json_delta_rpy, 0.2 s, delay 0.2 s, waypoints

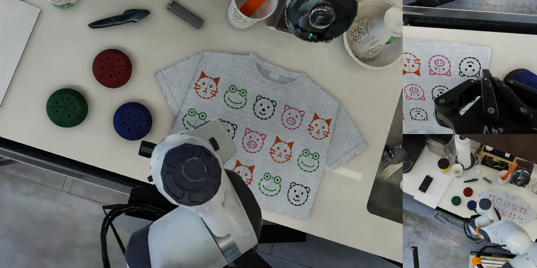R 406 239 222, 2 -2 -100, 27 96 -1, 2. Camera 439 300 1010, 1 -15 -99, 1 -99 15

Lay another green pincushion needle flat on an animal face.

{"arm": {"position": {"x": -15.9, "y": -22.1, "z": -12.0}, "rotation": {"roll": 0.0, "pitch": -2.3, "yaw": -2.6}, "grip": 0.00}}
